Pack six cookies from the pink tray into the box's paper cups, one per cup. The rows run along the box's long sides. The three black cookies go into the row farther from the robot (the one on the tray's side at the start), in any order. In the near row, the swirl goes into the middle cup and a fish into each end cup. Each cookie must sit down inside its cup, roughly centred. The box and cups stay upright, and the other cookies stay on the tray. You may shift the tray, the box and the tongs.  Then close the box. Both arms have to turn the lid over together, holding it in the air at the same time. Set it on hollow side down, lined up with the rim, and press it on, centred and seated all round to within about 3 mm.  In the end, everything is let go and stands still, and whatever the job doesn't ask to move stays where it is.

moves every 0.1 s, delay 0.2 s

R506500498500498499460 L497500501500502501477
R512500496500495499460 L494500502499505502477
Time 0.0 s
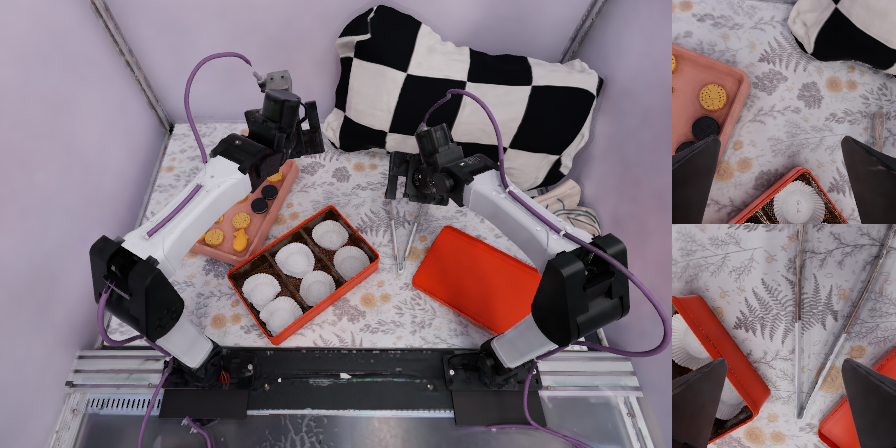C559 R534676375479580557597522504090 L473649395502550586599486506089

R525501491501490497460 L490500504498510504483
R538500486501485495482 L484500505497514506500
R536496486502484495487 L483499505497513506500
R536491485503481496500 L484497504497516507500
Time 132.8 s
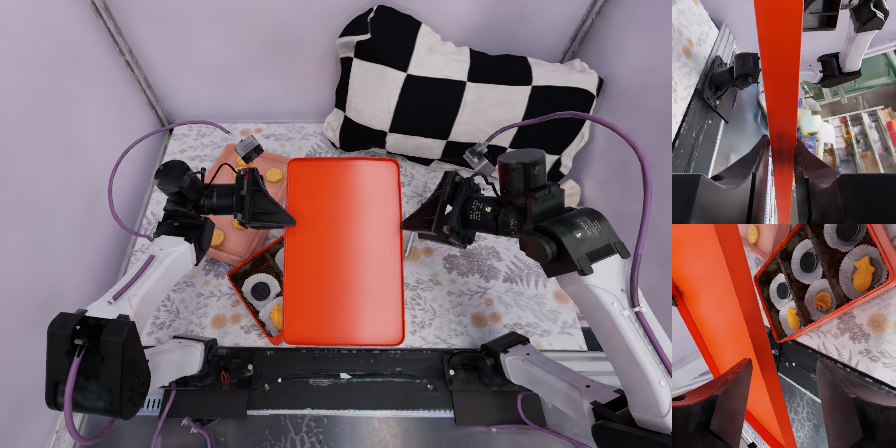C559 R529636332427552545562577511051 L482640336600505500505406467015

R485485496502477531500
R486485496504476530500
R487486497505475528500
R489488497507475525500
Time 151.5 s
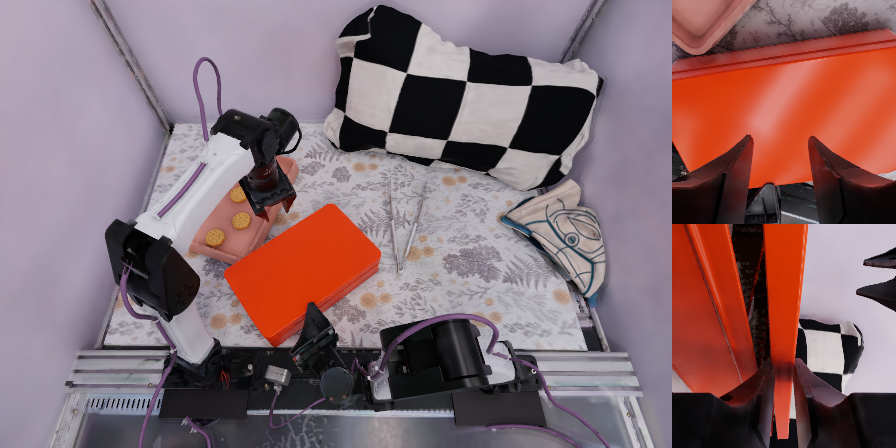C559 R481699312443506582494400503016 L461670358485597519586504551039

hold
R500501500
R501501499
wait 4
R501501498
R502501498
R503501497
R503501498
R503500499
R502499500
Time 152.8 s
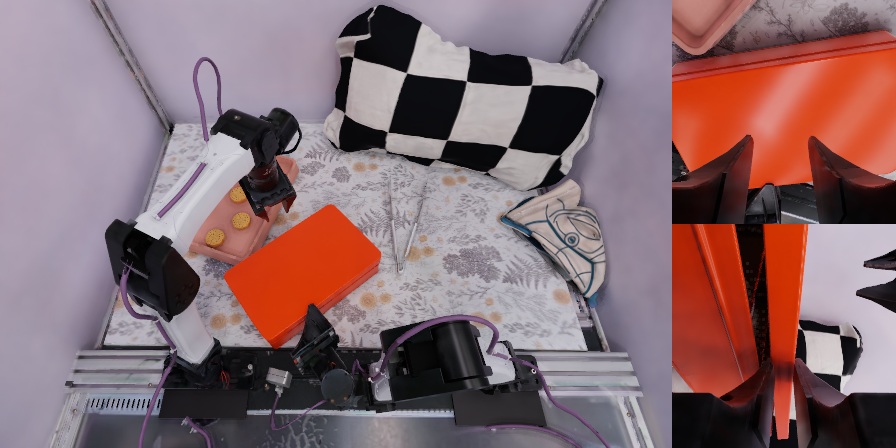C559 R482700311442506581493400502016 L461670358485597519586504551039

R502498500500501500514
R502498501500501500511
R502498500500502500510
R503499500
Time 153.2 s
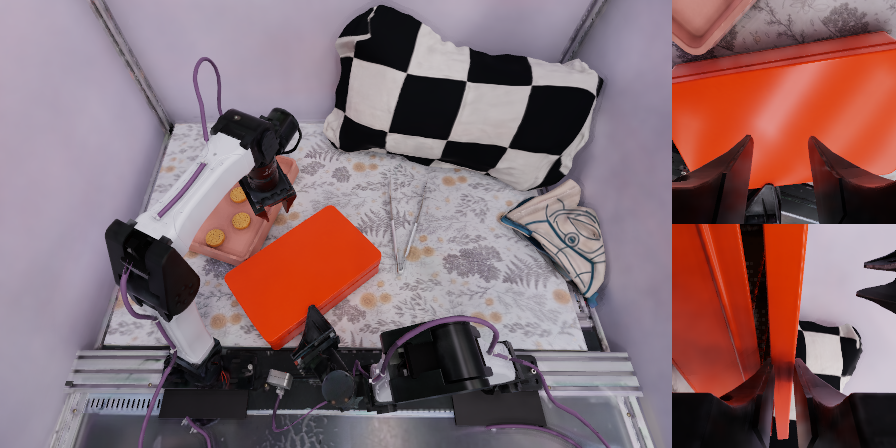C559 R482700311442506581493400502026 L461670358485597519586504551039

R504500499
R505499497
R506499496
R507499495
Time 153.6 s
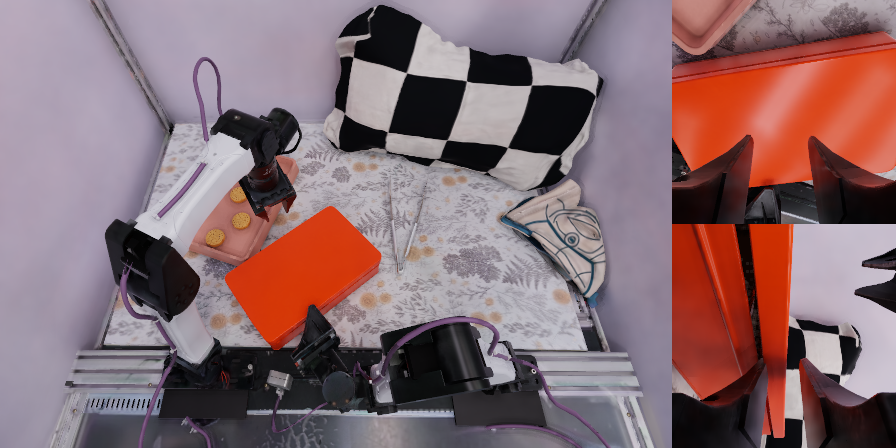C559 R482700310442506581493400502026 L461670358485597519586504551039

R509499495
R510499494
R511496493
R512491492499502502500
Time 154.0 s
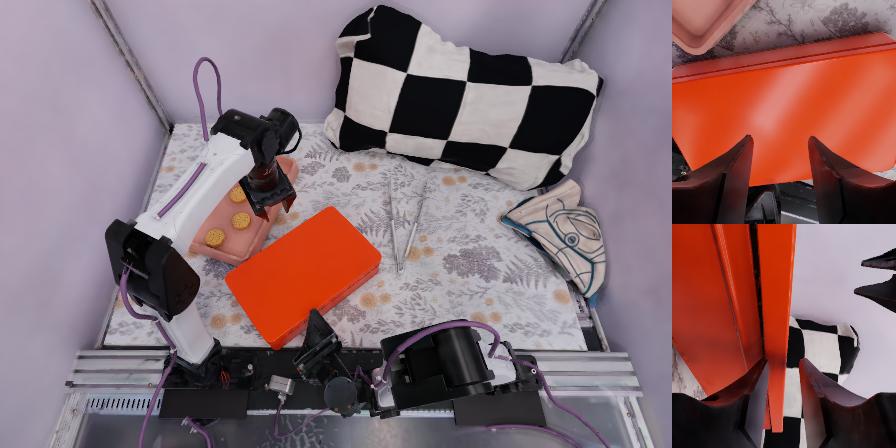C559 R484701308442506581491400501026 L461670358485597519586504551039

R513484490499503503500
R514480490499503504500
R513474491499503504500
R513471493499504503500
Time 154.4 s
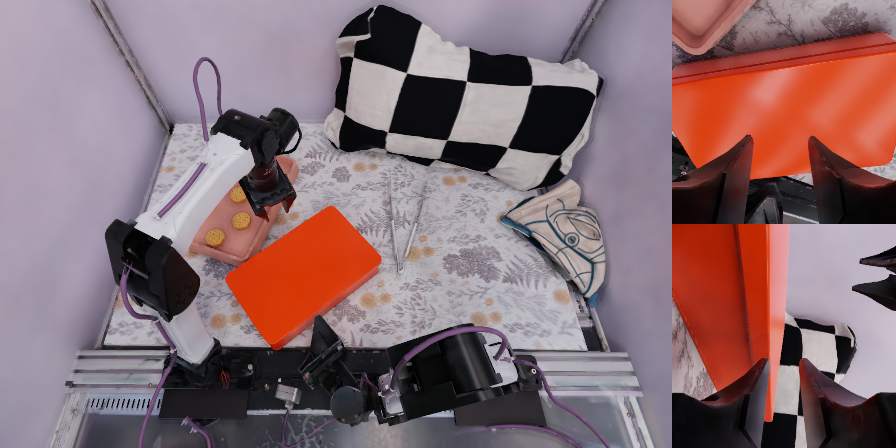C559 R487699303441507580490401501026 L461670358485597519586504551039

R512469496499504502500
R510469498499504501500
R509480501500503499500
R507491503500503498500
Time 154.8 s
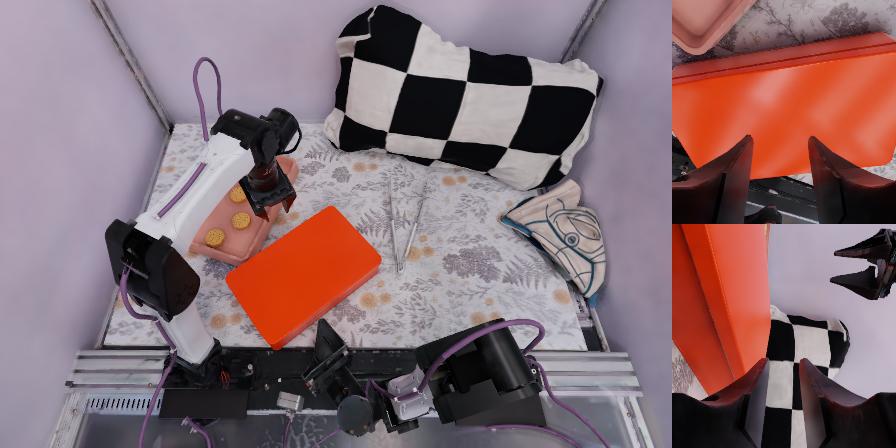C559 R488689300441505580494400502026 L461670358485597519586504551039

R505500503500503498500
R504502503500503498500
R504500503
R504499503
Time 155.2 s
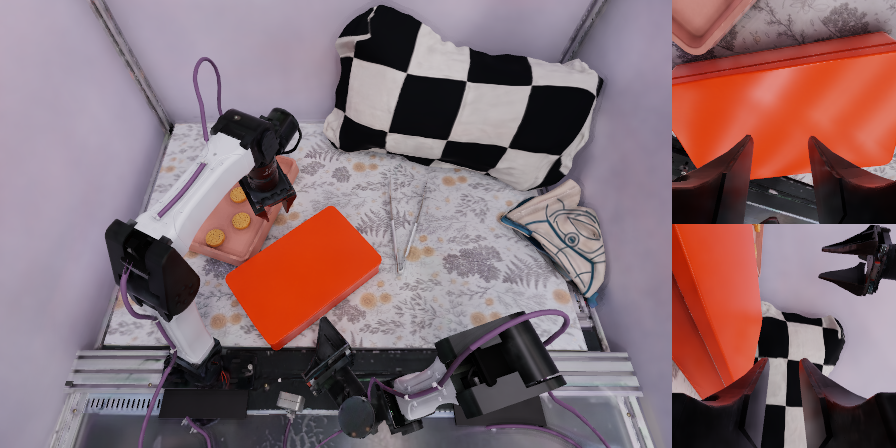C559 R489687300441506581492400501026 L461670358485597519586504551039

R503498502
R502497502
R501497502
R500497501
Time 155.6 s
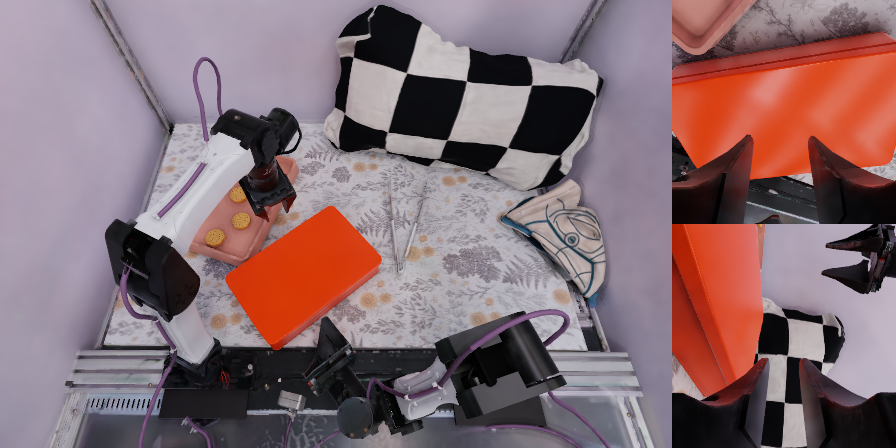C559 R490688300443506582490400501026 L461670358485597519586504551039

R500498501
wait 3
L500506499
L500512498
L500527496500499500500
L500538495
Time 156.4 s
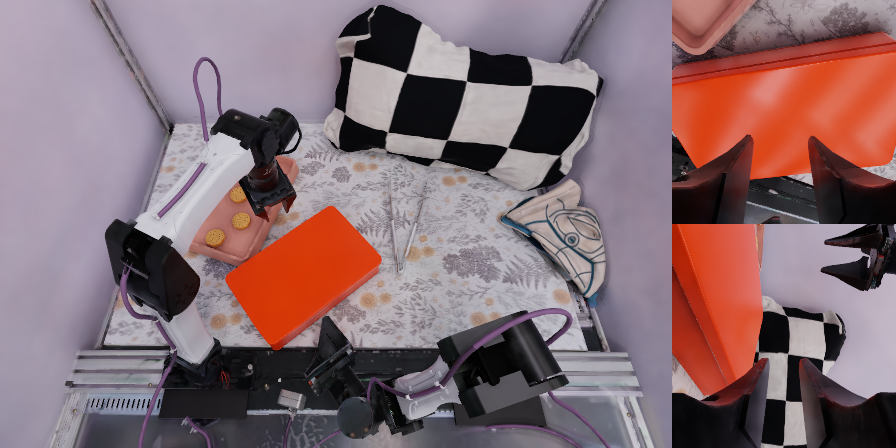C559 R491687301443506582492400502026 L461671358485597518586504551039

L502529499503499499500
L505526503507498497500
L508522507509498496500
L506522505508498497500
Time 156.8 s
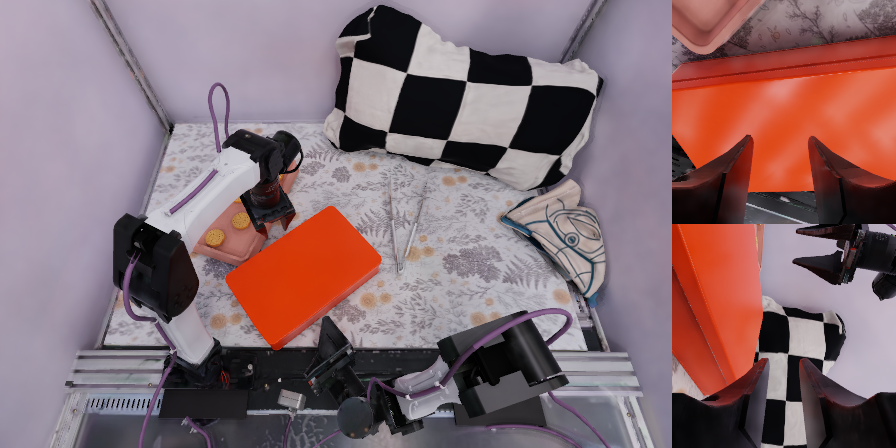C559 R491687301443506582492400502026 L459683354481598511585511551039

L506520505507498497500
L507516508507499497500
L507515506507499497500
L506512506506500498500
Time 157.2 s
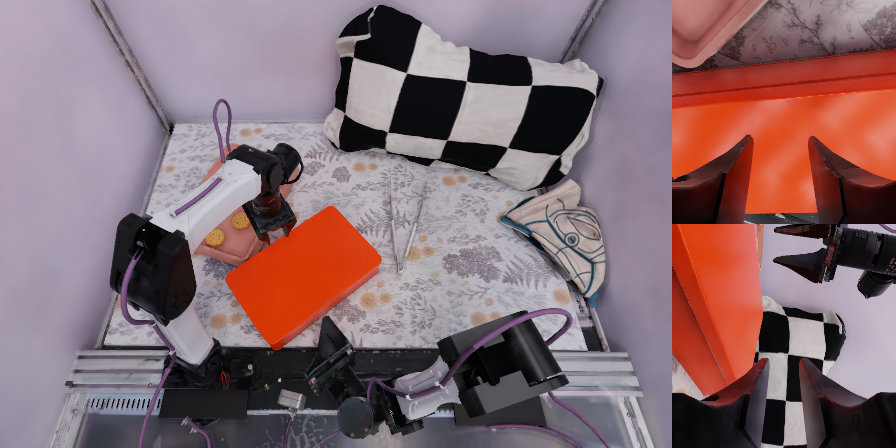C559 R491687301443506582492400502026 L459691354482598512584509553039

L506511505506500498500
L506508505505500498500
L505507503505500499500
L505507503504500499500
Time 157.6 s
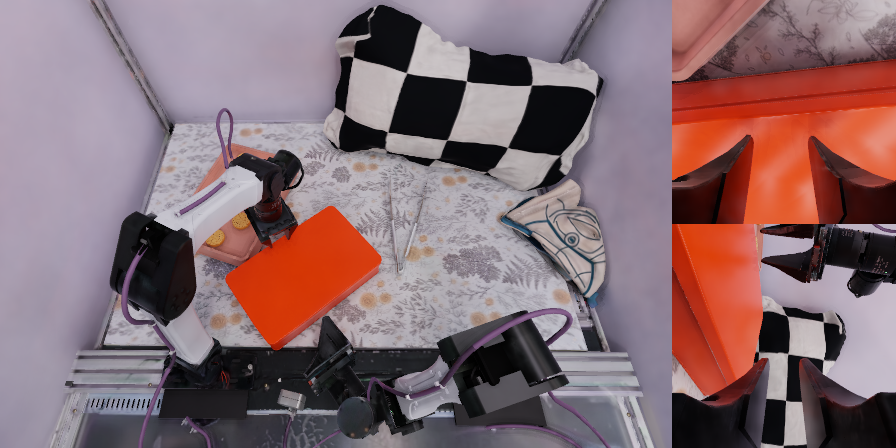C559 R490687301443506582492400502026 L459696354483597514584507553039

L505508502504500499500
L505506502503500499500
L504506501503500499500
L504506501503500499500
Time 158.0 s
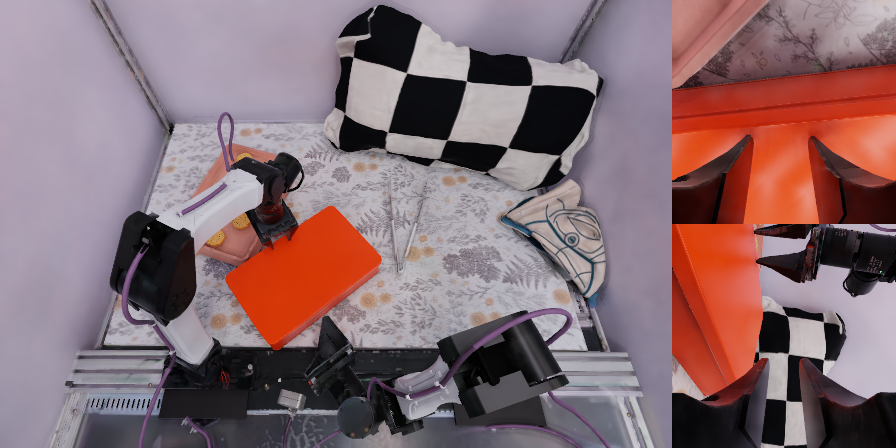C559 R490687301443506582492400502026 L459698355483597515584506553039

L504506501503500499500
L504506501
L504506501
L504506501
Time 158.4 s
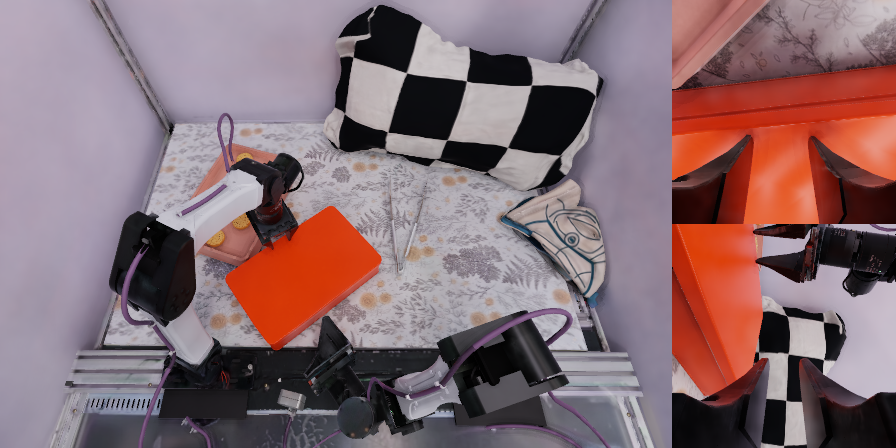C559 R490687301443506582492400502026 L459698355483597516584506553039

L504506501
L504506501
L504506501
L504506501
L504502501
L504498501
L504487501
L504477500
L505459500503500499500
L505445499
L504437495
L502435490
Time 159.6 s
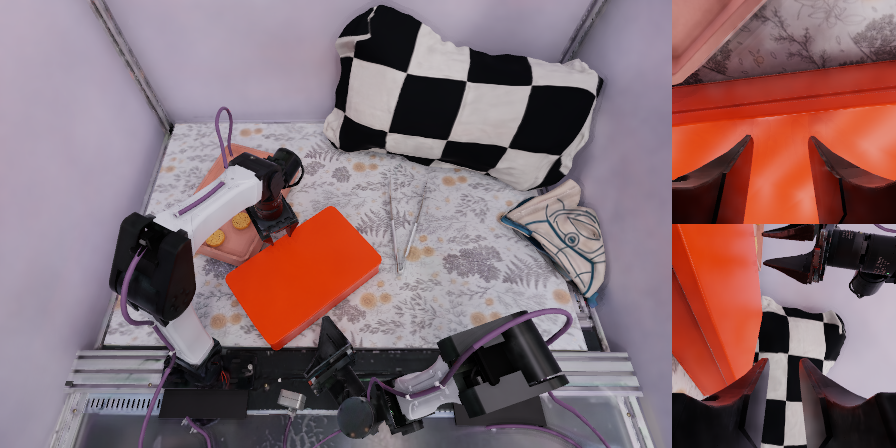C559 R490687301443506582492400502026 L460692356484597517585505553039

L500447486
L499459484
L498478484498500502500
L498489487498500502500
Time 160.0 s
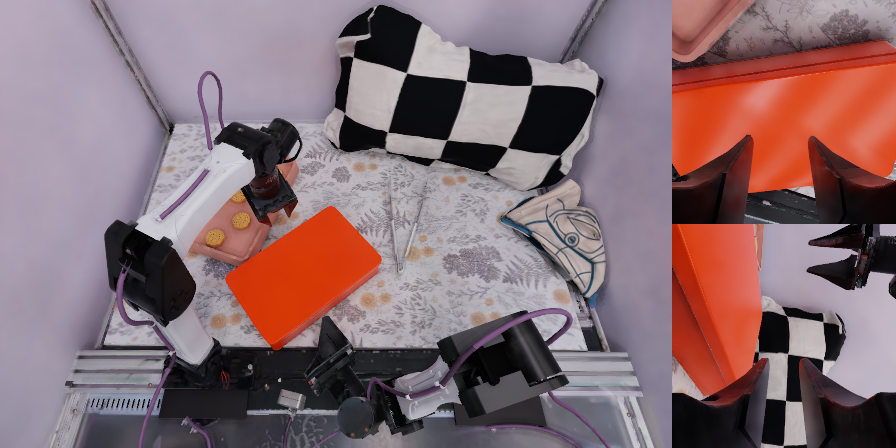C559 R490687301443506582492400502026 L462673358486597520585501553039

L500494491
L501494495
L502494497
L503494498
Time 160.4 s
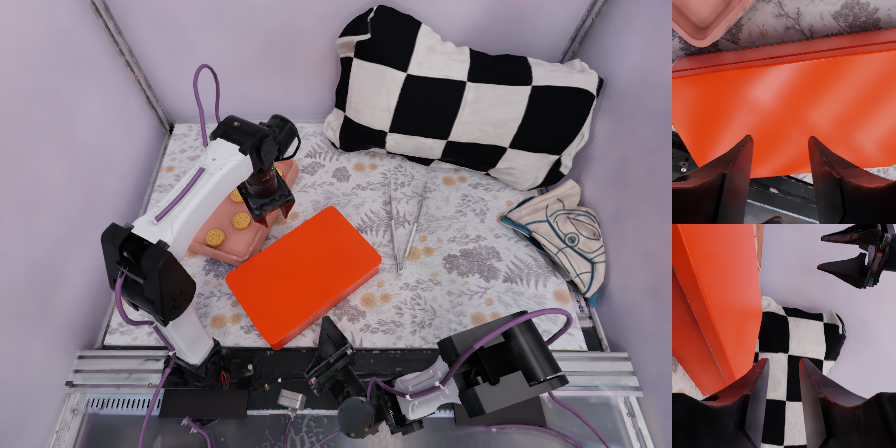C559 R490687301443506582492400502026 L460672355484597517585505553039

L503494499
L502494500
L500495500
L498496500
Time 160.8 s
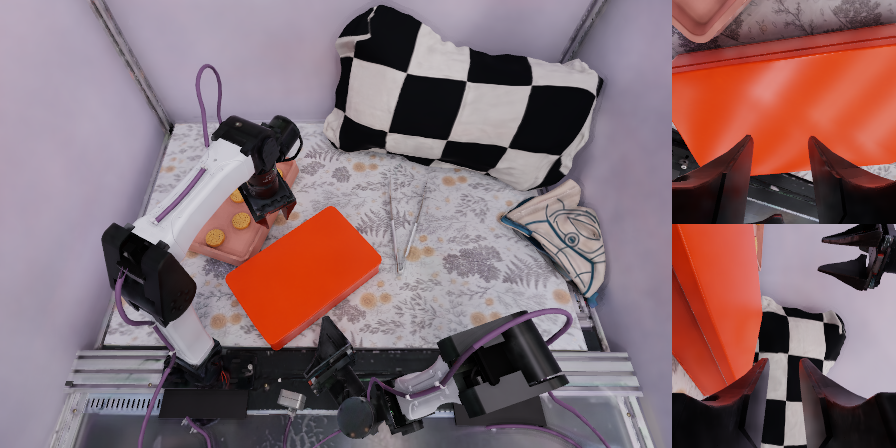C559 R490687301443506582492400502026 L462672354484597517585505553039

L498497500
hold
hold
hold
